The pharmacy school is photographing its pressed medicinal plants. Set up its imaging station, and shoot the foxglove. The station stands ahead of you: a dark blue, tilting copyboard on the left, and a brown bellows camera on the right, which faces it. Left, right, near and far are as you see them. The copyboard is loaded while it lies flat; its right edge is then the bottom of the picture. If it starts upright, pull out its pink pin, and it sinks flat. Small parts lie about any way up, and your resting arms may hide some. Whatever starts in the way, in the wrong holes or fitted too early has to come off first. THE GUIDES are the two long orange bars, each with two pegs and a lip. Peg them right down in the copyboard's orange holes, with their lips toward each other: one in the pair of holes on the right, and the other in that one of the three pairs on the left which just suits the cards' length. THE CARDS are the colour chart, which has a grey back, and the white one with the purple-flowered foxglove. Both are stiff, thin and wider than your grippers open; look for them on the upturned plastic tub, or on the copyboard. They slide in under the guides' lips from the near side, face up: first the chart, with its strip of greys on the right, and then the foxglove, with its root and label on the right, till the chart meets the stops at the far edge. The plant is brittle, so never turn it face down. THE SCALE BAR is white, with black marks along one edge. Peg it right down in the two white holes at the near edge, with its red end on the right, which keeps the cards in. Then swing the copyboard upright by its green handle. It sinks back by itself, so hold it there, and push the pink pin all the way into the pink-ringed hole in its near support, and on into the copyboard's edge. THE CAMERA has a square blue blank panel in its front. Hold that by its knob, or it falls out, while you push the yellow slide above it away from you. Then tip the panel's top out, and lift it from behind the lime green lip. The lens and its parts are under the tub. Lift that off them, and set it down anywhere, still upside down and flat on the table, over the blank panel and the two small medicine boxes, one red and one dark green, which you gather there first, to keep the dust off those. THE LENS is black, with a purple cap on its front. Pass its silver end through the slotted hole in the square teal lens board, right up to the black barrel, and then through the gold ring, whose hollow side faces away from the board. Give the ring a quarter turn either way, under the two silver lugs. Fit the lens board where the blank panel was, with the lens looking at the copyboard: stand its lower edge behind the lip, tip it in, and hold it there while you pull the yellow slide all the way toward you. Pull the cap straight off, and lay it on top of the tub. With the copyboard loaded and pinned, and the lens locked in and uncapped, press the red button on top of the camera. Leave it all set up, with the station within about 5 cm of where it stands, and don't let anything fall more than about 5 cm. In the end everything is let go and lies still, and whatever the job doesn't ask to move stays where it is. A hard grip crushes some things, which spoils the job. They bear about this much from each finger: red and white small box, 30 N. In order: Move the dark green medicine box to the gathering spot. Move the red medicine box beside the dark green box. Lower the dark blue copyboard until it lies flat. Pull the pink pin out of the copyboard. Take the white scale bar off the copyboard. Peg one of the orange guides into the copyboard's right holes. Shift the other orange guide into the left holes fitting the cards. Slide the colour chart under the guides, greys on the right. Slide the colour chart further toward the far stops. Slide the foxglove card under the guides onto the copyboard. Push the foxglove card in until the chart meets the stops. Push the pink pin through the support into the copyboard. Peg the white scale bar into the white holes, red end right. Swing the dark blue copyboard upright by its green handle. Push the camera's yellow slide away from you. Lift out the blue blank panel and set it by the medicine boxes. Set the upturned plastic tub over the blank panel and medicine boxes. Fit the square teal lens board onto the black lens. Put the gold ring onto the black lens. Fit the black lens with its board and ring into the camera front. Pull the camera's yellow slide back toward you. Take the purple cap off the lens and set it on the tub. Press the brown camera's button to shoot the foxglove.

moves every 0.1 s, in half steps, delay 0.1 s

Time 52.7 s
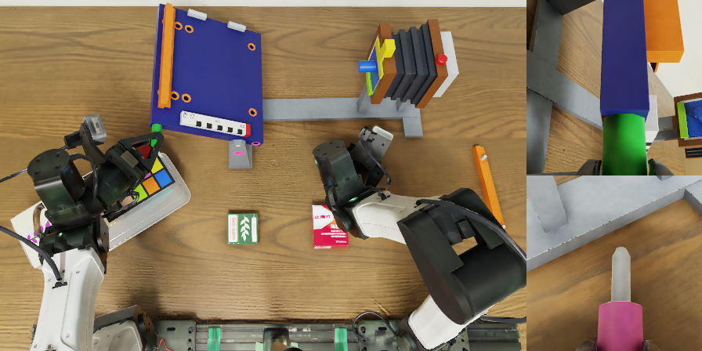C571 R557710338540553575587505450016 L457671328556529578545411501016

R520554474486502494490 L496516497498500488490
R522548473486502494490 L498510496498500492490
R522544473486502494490 L501506497
R522542473486502496490 L501504497
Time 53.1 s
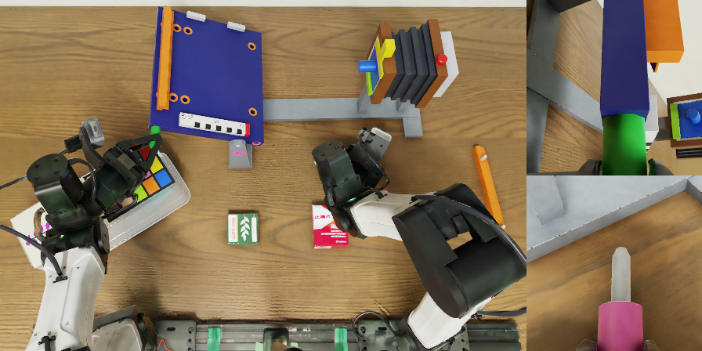C571 R557712338540554574587505450016 L456673328557526578540408501016

R522542473486502496490 L501504497
R522542473486502496490
R520542474486502496490
R516534478489500497490
R508518489493500499490
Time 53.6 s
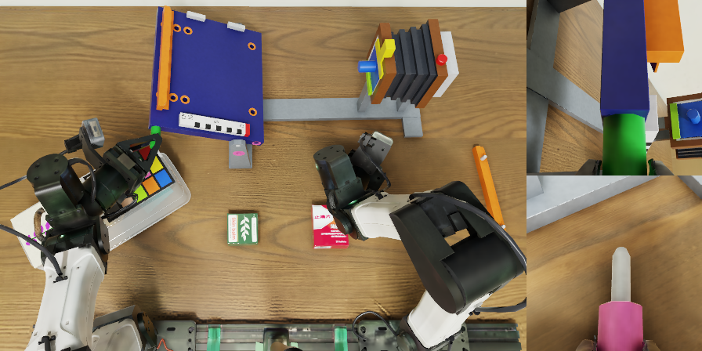C571 R559715335541556572586501449016 L456673328557526578540408501016

R504508495
R503506496
R503506496
R501504497
R501504497
R502504499497500499519 L501502497498500496521
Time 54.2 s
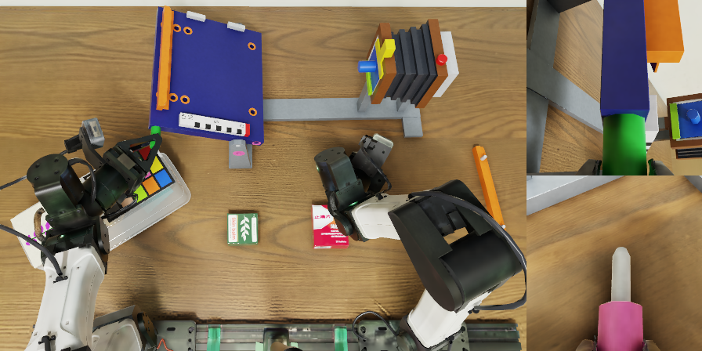C571 R559716335541556571586501449016 L456673328557526578540408501016

R502504499497500499519 L501502497498500496521
R500502500500500500513 L502500499499500498515
R496500500 L504488498
R496500500 L504482500504504500500
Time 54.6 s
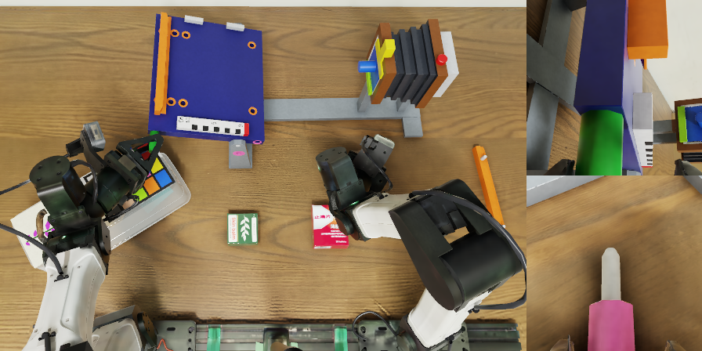C571 R560717334542557570586499449034 L456676328556528578539408505036

R496500500 L504482500506504499500
R496500500 L495478487506504499500
L486474474504504500500
L490474476506506499500
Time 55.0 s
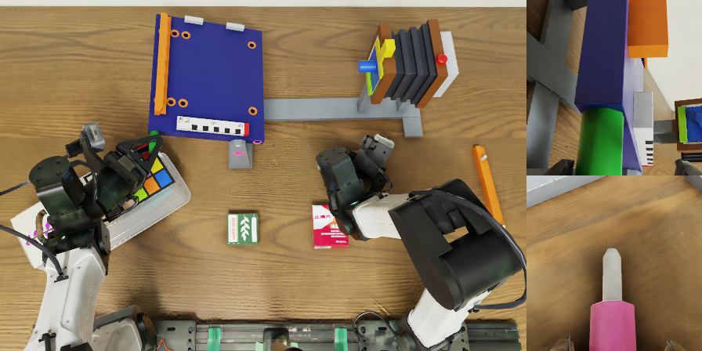C571 R560717334542557571586500449034 L455676327556529578538408507036

L490470476511508503500
L490472476511508503500
L489470474512508505500
L494472485513508507500
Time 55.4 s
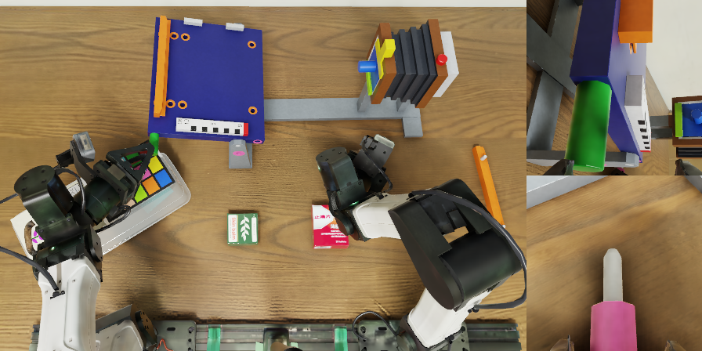C571 R560717335542557571586500449034 L453674323556528578537407507036

L491484491507506505500
L487486493507502505500
L484486491506500506500
L485486490506500506500
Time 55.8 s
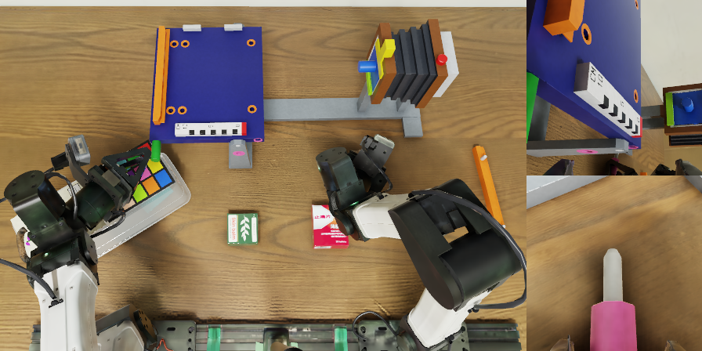C571 R560717335542557571586500449034 L452672320558527577537407504036

L484486491506502506500
L486486494506502506500
L487488498508502507500
L492490502508500507500
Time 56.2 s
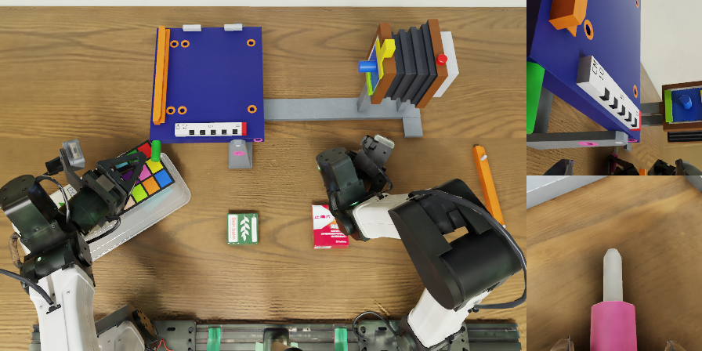C571 R560717335542557571586500449034 L450672318558527577536407505036

L492492502506500506500
L493494504503500505500
L493494504
L493496504
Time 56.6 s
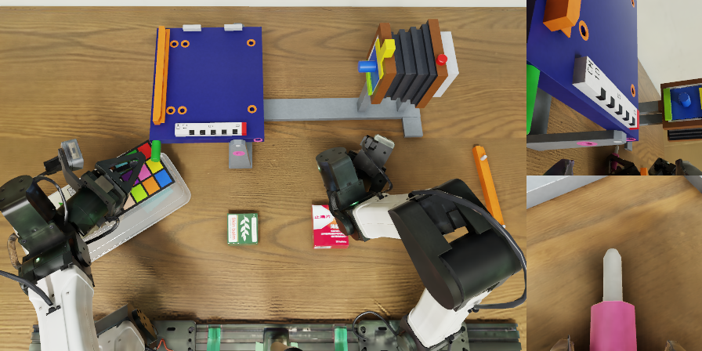C571 R560717334542557571586500449034 L450671318559526577538407503036

L495500503
hold
hold
hold
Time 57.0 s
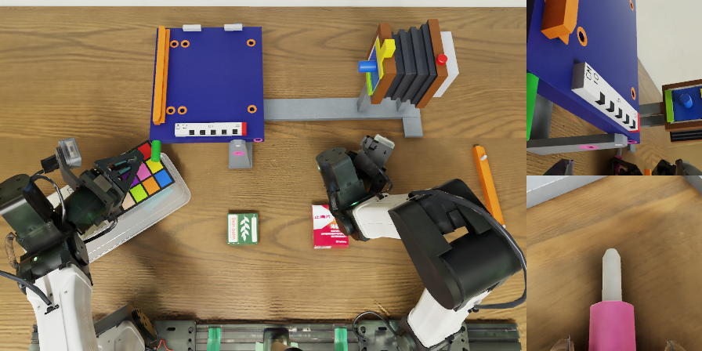C571 R560717334542557571586500449034 L450670318558526577539408502036

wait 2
R499494503 L500504500
R498488505503500501500 L499508503496498497500
R486466487506500503500 L510500506501510506510
R473446467506498503500 L520492512504520516510
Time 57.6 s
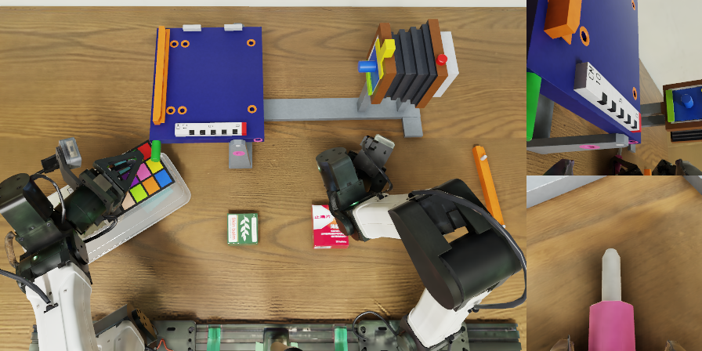C571 R560717334542557570586500449034 L449671318558527577539408503039

R470440469510498506500 L523486513510522519505
R476428468514500509510 L529482512515526524500
R489430454509500509510 L533486507515528524500
R491430446506498508505 L533486507515530524500
